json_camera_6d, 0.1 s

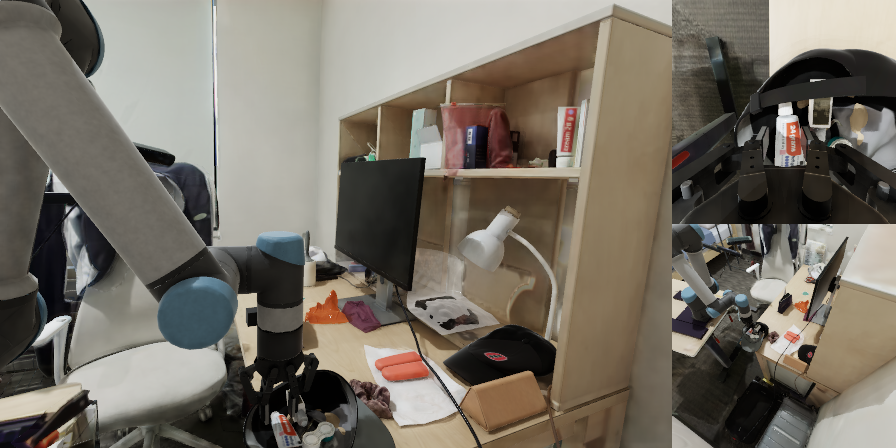R -98 316 560, -4 99 13, 92 -2 40, 36. Camera 451, 3 -99 -14
{"arm": {"position": [-0.098, 0.316, 0.560], "rotation": [-0.396, -0.137, 0.908, 0.918, -0.020, 0.397], "gripper": 0.036}}

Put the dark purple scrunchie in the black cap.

{"arm": {"position": [-0.091, 0.295, 0.555], "rotation": [-0.395, -0.140, 0.908, 0.918, -0.027, 0.396], "gripper": 0.055}}
